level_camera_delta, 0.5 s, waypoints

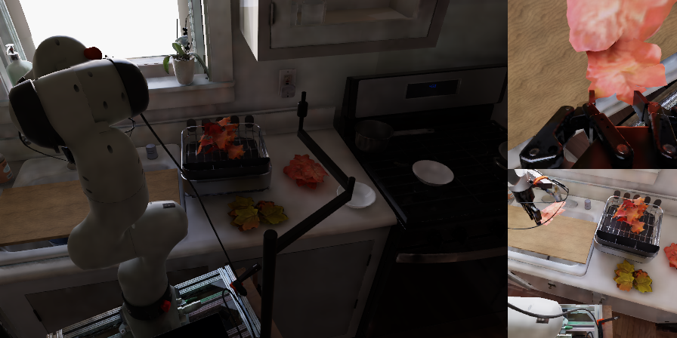R -505 743 928, 8 99 -11, 93 -11 -34, 52. Camera 936, 0 61 79, 100 -1 0

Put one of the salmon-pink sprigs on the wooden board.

R315575416494440520490
